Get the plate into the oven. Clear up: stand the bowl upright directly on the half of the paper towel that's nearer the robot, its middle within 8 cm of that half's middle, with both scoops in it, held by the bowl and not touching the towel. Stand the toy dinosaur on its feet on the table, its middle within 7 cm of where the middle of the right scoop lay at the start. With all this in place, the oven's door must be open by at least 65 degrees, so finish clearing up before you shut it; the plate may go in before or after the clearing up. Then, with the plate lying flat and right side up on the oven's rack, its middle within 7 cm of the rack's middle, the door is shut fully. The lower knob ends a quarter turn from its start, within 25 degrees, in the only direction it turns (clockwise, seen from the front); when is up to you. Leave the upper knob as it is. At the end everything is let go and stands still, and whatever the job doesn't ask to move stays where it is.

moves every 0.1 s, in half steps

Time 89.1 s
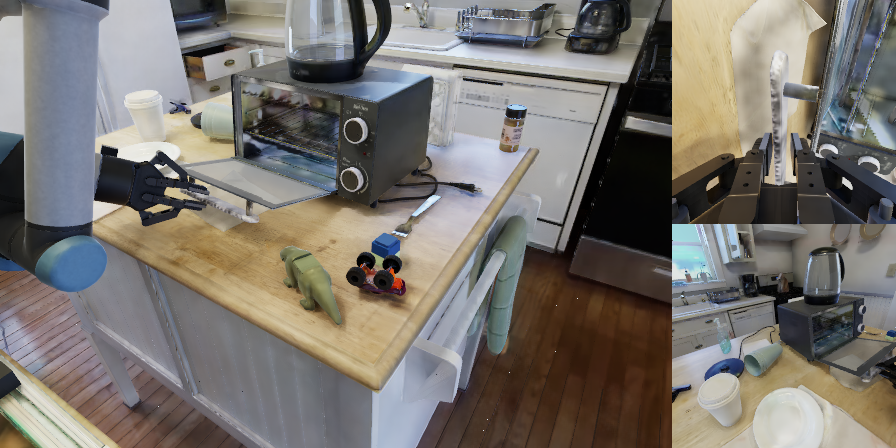C533 R440590416582545535530414540018

R478488484
R479486482
R480486485
R482484485
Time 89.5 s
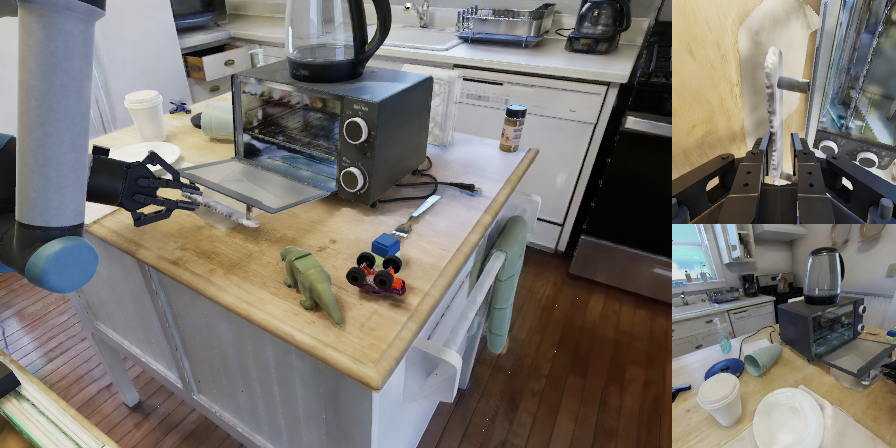C533 R437589414582545535530414540018

R484484486
R483486488
R485486488
R487488489
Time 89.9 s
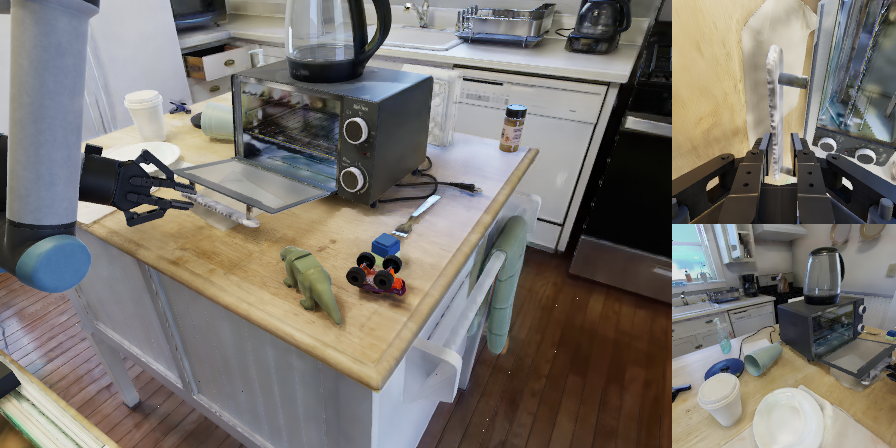C533 R435588412582545535531414540018

R488488492
R490488492
R490488492
R492490493
